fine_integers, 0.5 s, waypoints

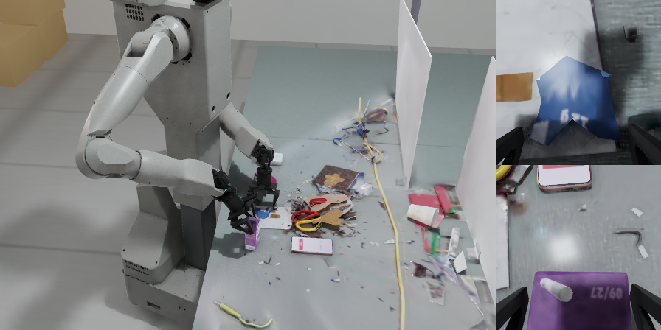R 394 -265 95, 56 15 -81, 26 -96 1, 79. L 351 -68 22, 10 -28 -95, -96 -28 -2, 79. Base. Head 0 57. Camera 986 -1529 1310, -36 74 -56, 90 43 0
39432,-26504,9453,-28948,-3927,-9332,7903,35077,-6818,2170,23586,-17712,3836,7935,0,0,0,6,9925

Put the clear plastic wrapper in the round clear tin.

38812,-26136,10853,-28986,-3890,-9324,8106,34443,-7345,3970,23549,-17653,3816,7903,0,0,3,0,9920
